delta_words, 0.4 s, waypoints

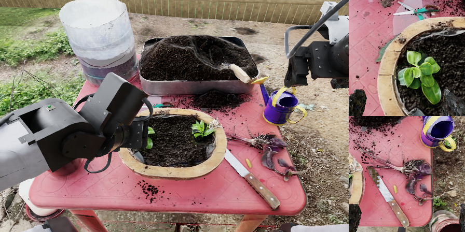R 277 264 340, 0 88 47, 100 2 -4, 94. L -118 390 327, 1 71 70, 100 5 -6, 72. Camera 574, -1 73 68, 100 1 0

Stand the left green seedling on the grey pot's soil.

L right 15 down 21 away 2 tipaway 11 ccw 3 tipright 2 close 1
